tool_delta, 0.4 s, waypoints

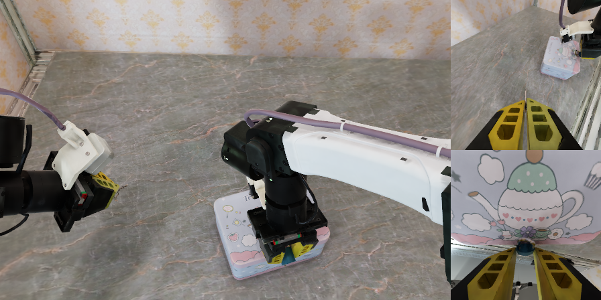R 87 609 270, 9 97 -22, 95 -1 31, 23. L -187 527 343, 64 62 45, 58 -1 -81, 1. Camera 697, -1 78 62, 100 2 0

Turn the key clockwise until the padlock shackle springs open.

R493501507500495502477 L500500500500500500499
